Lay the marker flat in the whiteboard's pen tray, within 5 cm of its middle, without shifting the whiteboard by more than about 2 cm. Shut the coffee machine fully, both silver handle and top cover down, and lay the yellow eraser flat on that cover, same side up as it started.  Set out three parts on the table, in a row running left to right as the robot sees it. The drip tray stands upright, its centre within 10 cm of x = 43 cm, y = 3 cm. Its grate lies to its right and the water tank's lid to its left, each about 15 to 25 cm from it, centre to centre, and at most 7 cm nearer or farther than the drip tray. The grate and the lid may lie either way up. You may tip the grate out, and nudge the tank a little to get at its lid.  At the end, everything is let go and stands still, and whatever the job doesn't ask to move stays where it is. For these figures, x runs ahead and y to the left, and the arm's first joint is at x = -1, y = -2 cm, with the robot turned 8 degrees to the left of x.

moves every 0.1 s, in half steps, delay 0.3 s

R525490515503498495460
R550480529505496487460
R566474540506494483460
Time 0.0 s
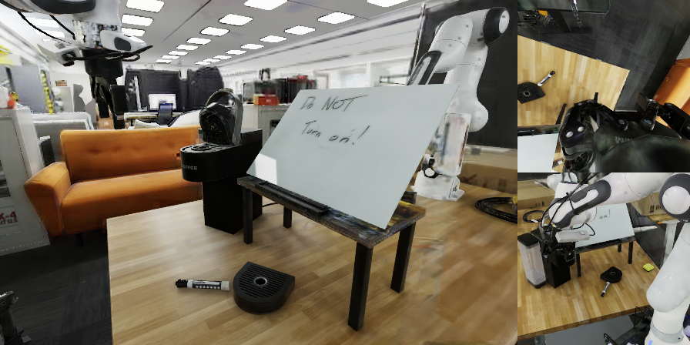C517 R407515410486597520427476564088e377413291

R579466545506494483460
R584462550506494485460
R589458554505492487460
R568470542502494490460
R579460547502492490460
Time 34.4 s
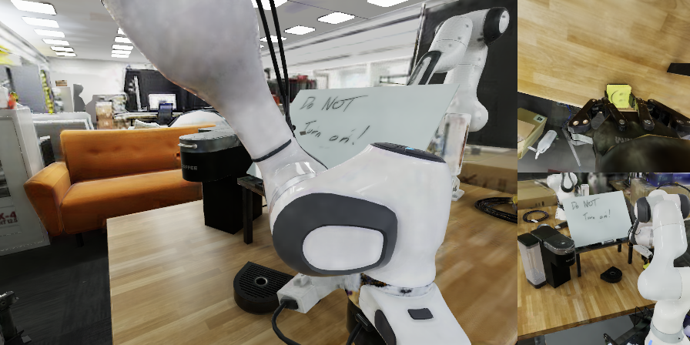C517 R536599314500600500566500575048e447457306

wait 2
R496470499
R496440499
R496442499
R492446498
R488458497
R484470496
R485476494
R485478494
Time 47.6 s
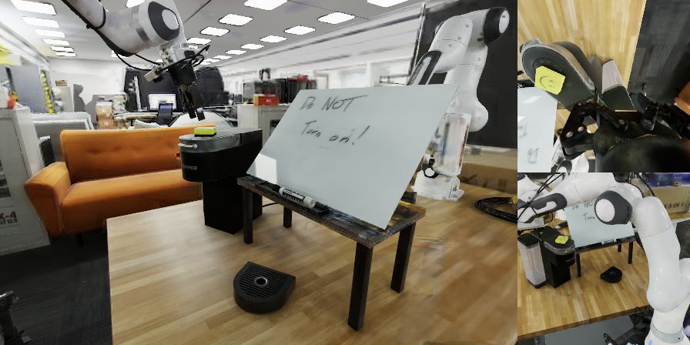C517 R448517463523597513449501586088e401438340

R521550522
R525520525
R528502530
R526494529
R526496527
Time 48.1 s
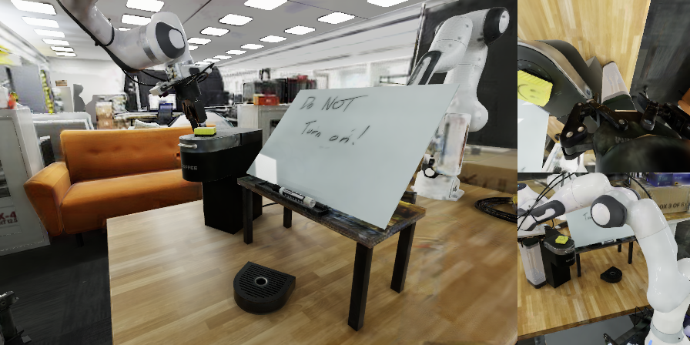C517 R450528464521597511449501586088e402442343

R518500519
R510502509
R506502501
R504502499
R505502497498500500473
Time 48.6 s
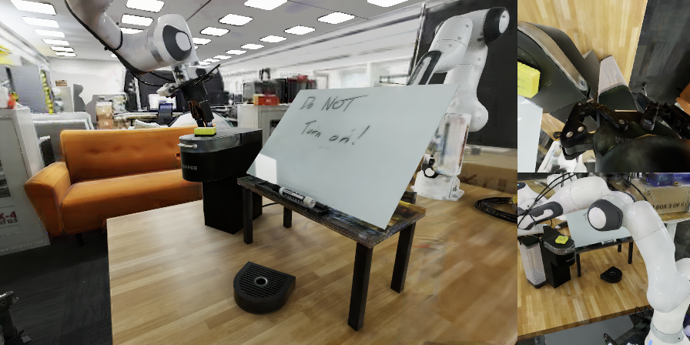C517 R454528469522597514449500586088e404446346

R505502497498500500473
R502502499498500500476
R502504499500500500477
R500504498500500500477
R500504498500500500477
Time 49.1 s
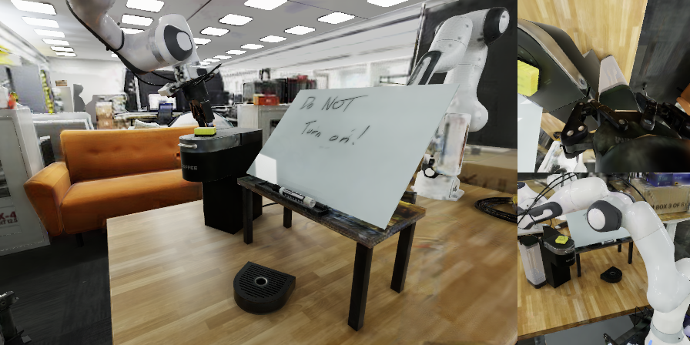C517 R455528469522597513449500586084e404447347

R500504498
R500504498
R500504498
R500504498
R498462493
R492420490
R492420490
R492426492
R487448493
R485468492
R485480492
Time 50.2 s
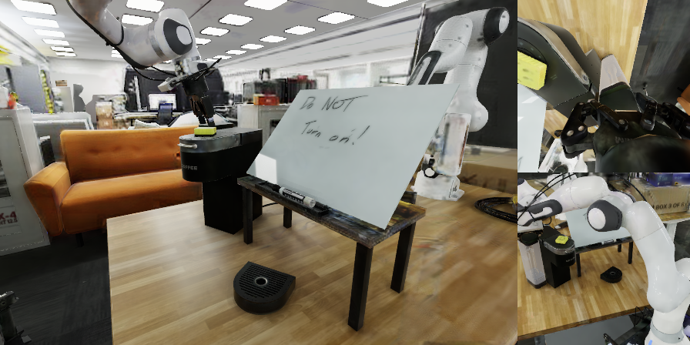C517 R456523469523597513449501586084e404446346

R485480492
R487480493
R489482493
R493490494
R497498495
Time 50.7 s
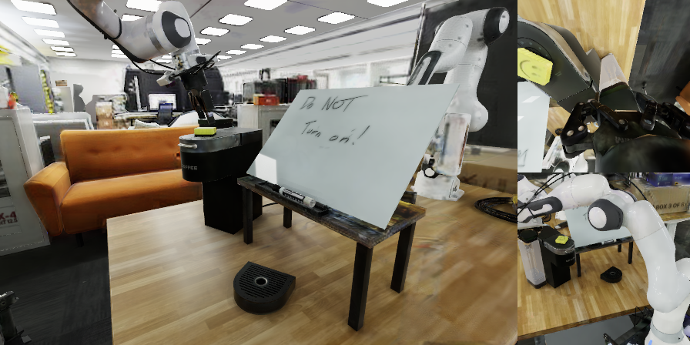C517 R455519469523597513449500586084e403445346

R499504496
R499508496
R500506498
hold
hold
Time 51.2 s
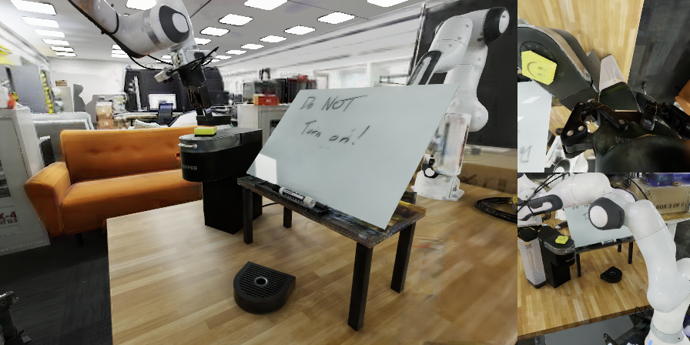C517 R454517468522597513449500586084e403444345

R503496503
R503498503
hold
hold
hold
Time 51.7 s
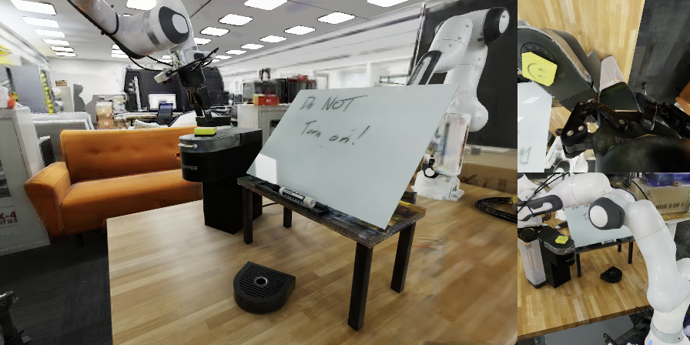C517 R454518468522597512449501586084e403444345

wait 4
R484488481
R467474459
R454462439
R442466421
R434476411
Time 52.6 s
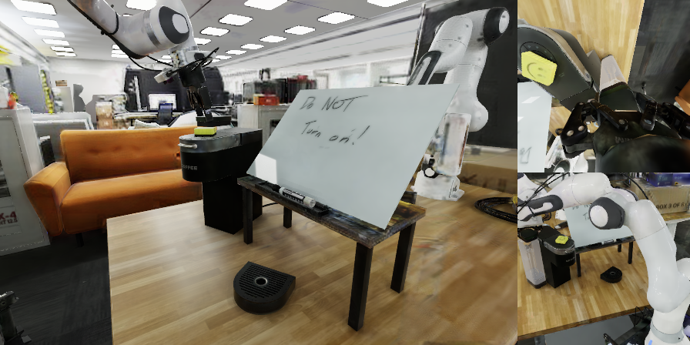C517 R453517467522597513449500586084e402441342

R431492406
R431514406
R434532411
R437542416
R443552424
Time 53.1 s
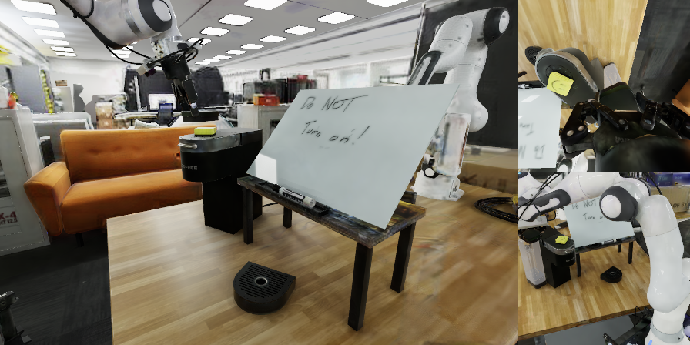C517 R443513455522597513447501585084e397430332

R447558431
R452560438
R457564444
R461566449
R464566454501504494490
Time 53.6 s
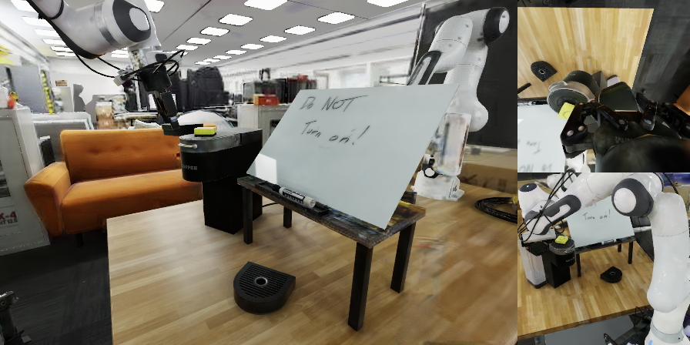C517 R433523443521597513447500585084e392424324

R468566457501504494490
R469566459501504494490
R473566460501504494490
R475566461503502495490
R479568462503502495490
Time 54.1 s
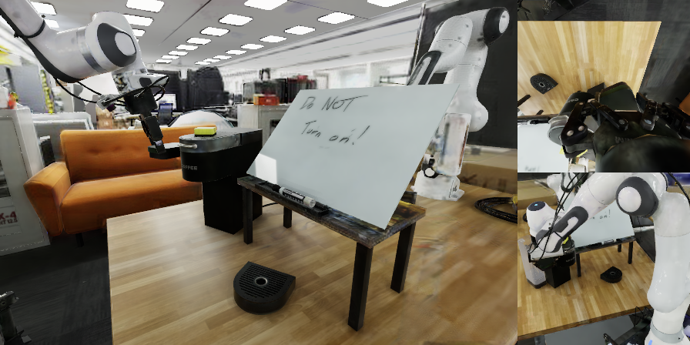C517 R425538433520597512448500585084e391422321

R480568464503504495490
R480570464501504496490
R482572466
R483574469
R483578469
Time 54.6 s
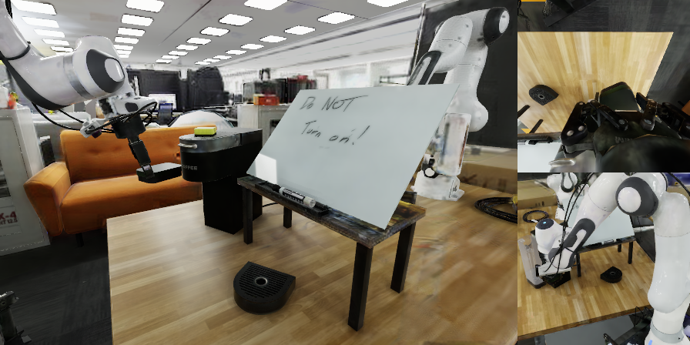C517 R420553423520597512448500585084e390422321

R483580469
R483580469
R486580467
R486580467
R488578468
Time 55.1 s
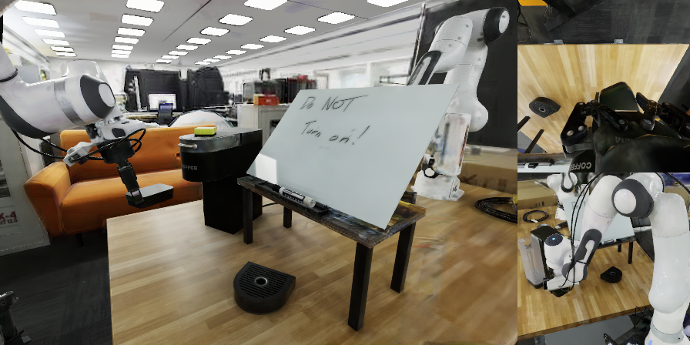C517 R415567413520597512448501586084e391423324

R494556484
R499554496
R503552505503502495490
R506552508503502495490
R506552510501502494490
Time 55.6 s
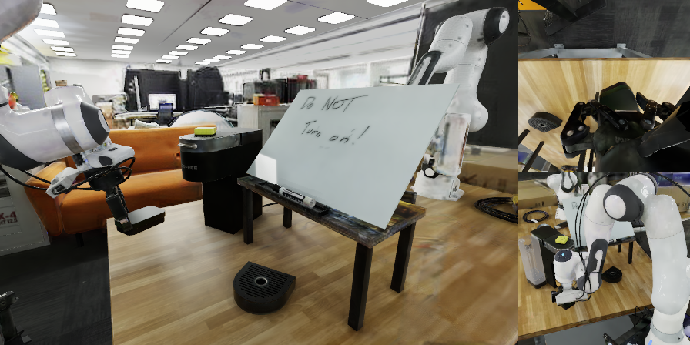C517 R411581403520597512448500586084e391427330

R509546515
R511540521501500494490
R515532529504500493490
R517530531504500493490
R517528531502500492490
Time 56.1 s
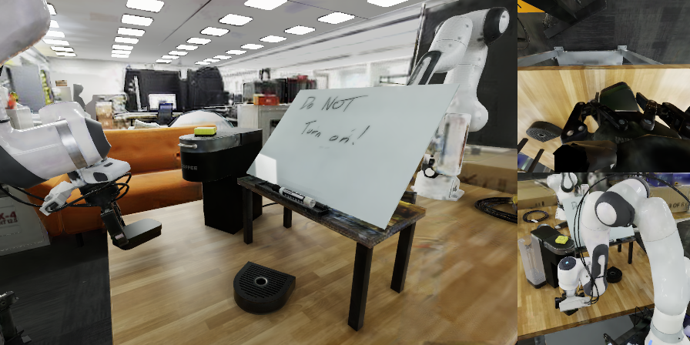C517 R409588400519597511449500586084e389431336

R517524531502500492490
R517524531502500492490
R517524529502498492490
R517520529501498494490
R517516529501498494490
